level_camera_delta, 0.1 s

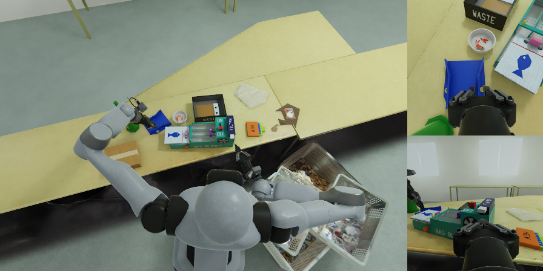R 177 1099 516, -34 17 93, 94 0 34, 0. L -311 1187 693, 33 91 25, 60 0 -80, 21. Camera 1249, 0 89 46, 100 0 0

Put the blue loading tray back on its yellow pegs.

R500500500500500500500 L502500502500500500501
